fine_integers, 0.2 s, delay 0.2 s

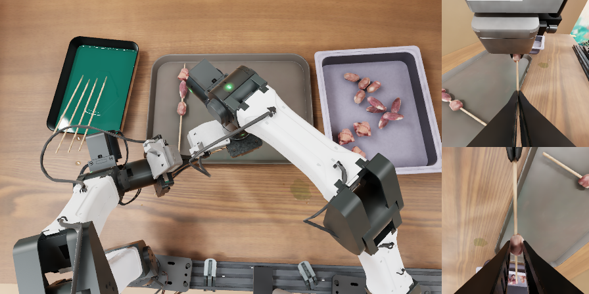R 287 74 118, 3 -2 -100, 89 46 2, 20. L 236 171 102, 43 -83 -34, -89 -46 1, 3. Camera 32 53 880, 29 7 -95, 11 -99 -4
28728,7402,11808,16105,26493,-50,2000,23579,17075,10250,18647,-11250,12965,271

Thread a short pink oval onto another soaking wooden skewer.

28386,7679,11705,16195,26680,-2,852,23596,16982,10541,18520,-11234,13058,0
